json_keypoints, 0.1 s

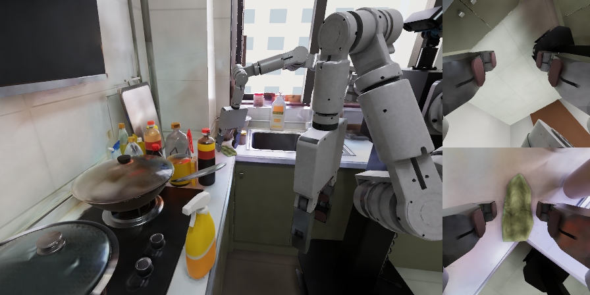R 712 -385 239, 18 -26 -95, -85 -53 -1, 101. L 443 426 357, -8 -6 -100, -65 -75 10, 102. Camera 636 881 767, 8 -92 -38, -100 -9 0
{"right": {"points": [690.8, -353.6, 353.1, 763.4, -352.8, 240.0, 660.8, -417.0, 238.5]}, "left": {"points": [452.7, 433.0, 476.2, 403.4, 380.0, 362.7, 483.3, 471.5, 350.9]}}

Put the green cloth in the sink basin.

{"right": {"points": [690.5, -353.6, 350.0, 763.0, -352.9, 236.9, 660.4, -416.9, 235.4]}, "left": {"points": [452.3, 431.8, 474.4, 402.8, 378.8, 360.9, 482.6, 470.4, 349.0]}}
